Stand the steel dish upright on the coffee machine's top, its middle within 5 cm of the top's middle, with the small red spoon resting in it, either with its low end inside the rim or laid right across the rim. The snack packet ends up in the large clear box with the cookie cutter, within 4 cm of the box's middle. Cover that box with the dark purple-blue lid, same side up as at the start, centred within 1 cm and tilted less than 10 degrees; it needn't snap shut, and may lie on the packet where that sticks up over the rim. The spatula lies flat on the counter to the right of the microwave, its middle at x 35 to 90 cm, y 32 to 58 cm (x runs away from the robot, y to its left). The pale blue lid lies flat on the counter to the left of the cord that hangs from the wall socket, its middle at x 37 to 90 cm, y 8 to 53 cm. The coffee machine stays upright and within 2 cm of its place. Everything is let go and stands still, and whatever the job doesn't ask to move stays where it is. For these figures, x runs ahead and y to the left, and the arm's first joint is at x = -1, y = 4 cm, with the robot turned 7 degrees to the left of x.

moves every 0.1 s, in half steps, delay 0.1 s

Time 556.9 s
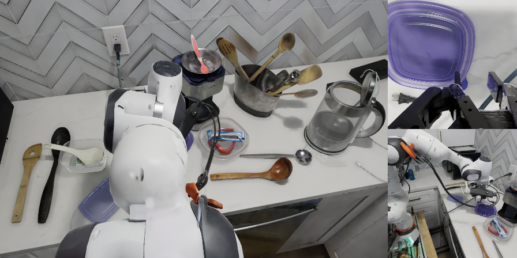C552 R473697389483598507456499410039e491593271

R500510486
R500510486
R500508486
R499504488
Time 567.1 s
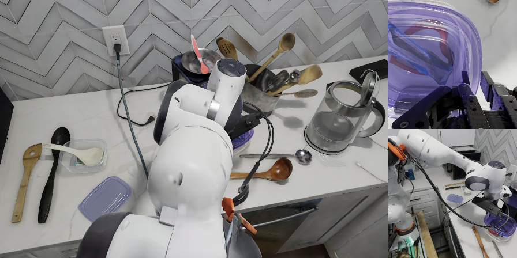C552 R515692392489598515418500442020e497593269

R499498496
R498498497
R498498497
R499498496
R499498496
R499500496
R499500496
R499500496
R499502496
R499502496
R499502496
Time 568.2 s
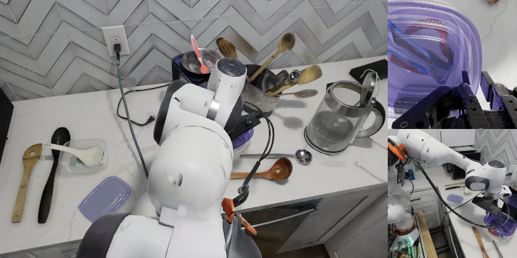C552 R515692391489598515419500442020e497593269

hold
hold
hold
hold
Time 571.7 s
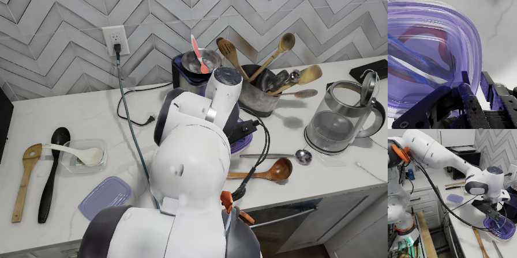C552 R515699393490598517415500447020e497594272

R500500497500500500518
R500500497500500500518
R500500497500500500510
hold
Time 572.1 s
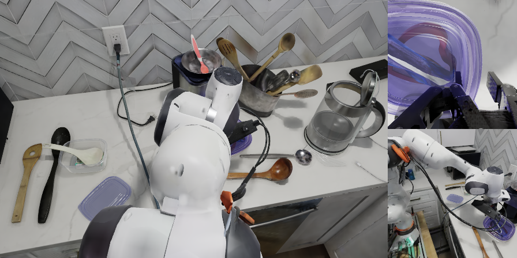C552 R515699393490598517415500447037e497594272

hold
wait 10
R503472493500500500506
R505446487498500501506
R515416472500500500513
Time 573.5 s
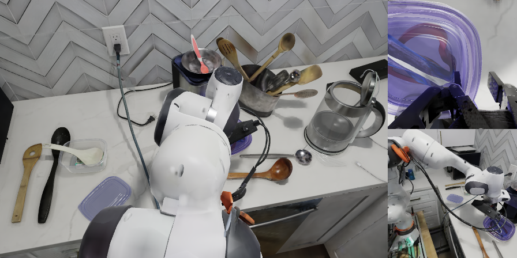C552 R515698392490598516415500447042e497593271

R523394459500500500508
R534390444500500497514
R542396431500498497507
R533428447500498497506
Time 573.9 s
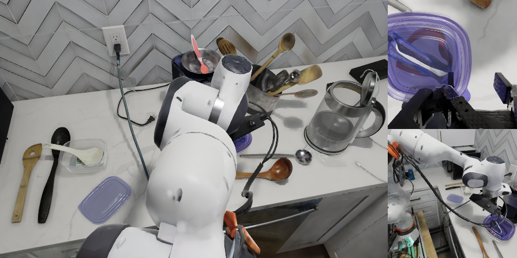C552 R518685387488598516415498448057e497592264

R522462465
R512490482
R507508490499496496500
R508512494498496494500
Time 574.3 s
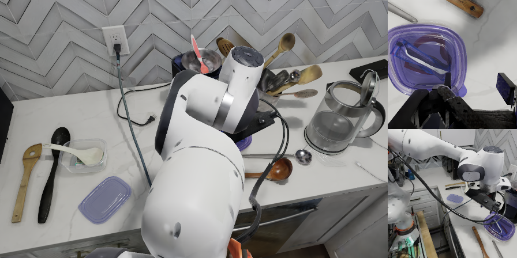C552 R520676382488598517414498448060e496590257

R508508497499496496500
R507504500
R504502502
R504500502
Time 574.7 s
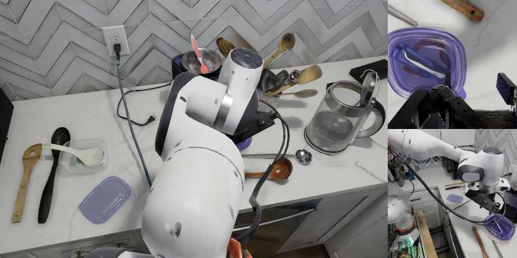C552 R521678381489598516415499447060e496590257

R502500503
R502500503
R501500504
hold
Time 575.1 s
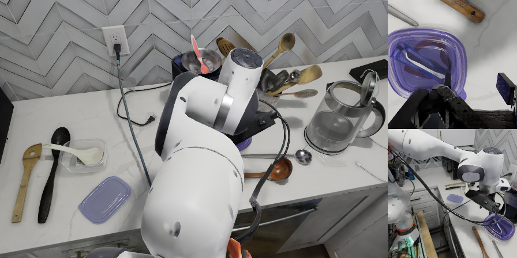C552 R521678381489598515415499447060e496590257

hold
hold
hold
hold
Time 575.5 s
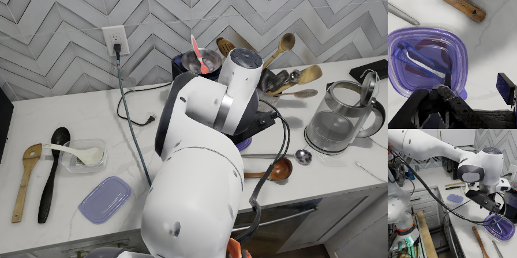C552 R521678382490598516415500447060e496590257

hold
hold
hold
hold
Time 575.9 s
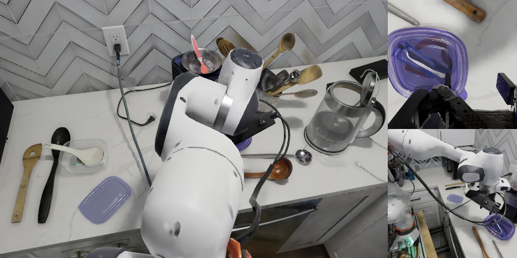C552 R521678382490598516415500447060e496590257

hold
hold
hold
hold
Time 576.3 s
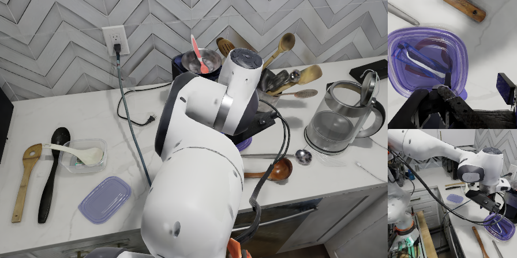C552 R521678382490598516415500447060e496590257

hold
hold
hold
hold
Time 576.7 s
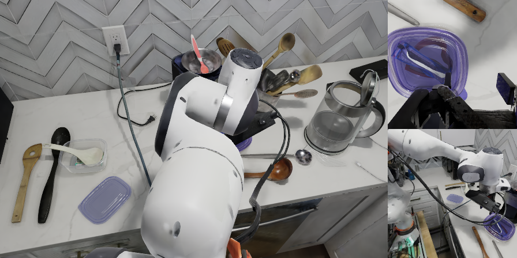C552 R521678382490598516415500447060e496590257

done
